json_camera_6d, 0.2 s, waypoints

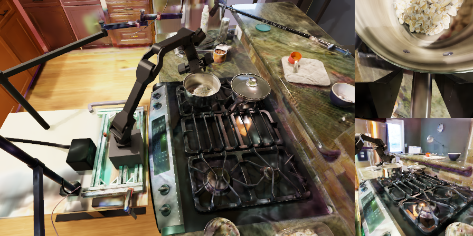R 121 -240 1065, 38 58 72, -92 29 26, 50. Camera 1019, 0 -60 -80
{"arm": {"position": [0.121, -0.240, 1.065], "rotation": [0.062, 0.759, -0.648, -0.921, 0.293, 0.256], "gripper": 0.050}}

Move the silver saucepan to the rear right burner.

{"arm": {"position": [0.120, -0.239, 1.066], "rotation": [0.064, 0.758, -0.650, -0.922, 0.294, 0.252], "gripper": 0.005}}
